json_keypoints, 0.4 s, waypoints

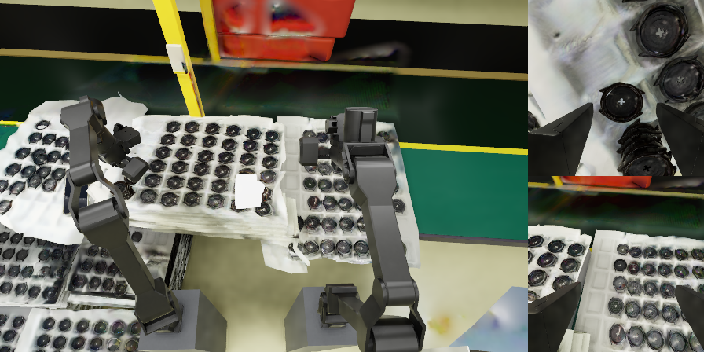R 347 -207 268, 76 2 -65, 1 -100 -2, 86. L 384 352 114, 7 -6 -100, -58 -82 1, 55. Camera -97 -23 848, 53 -2 -85, -3 -100 1
{"right": {"points": [256.1, -209.7, 346.1, 346.6, -154.1, 269.1, 347.9, -260.0, 267.0]}, "left": {"points": [376.0, 359.5, 233.4, 362.1, 321.3, 114.4, 405.6, 382.8, 113.4]}}

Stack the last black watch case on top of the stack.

{"right": {"points": [256.2, -209.7, 346.1, 346.6, -154.0, 269.1, 348.0, -260.0, 267.1]}, "left": {"points": [378.2, 363.0, 205.3, 363.0, 324.5, 86.6, 405.7, 386.5, 84.9]}}
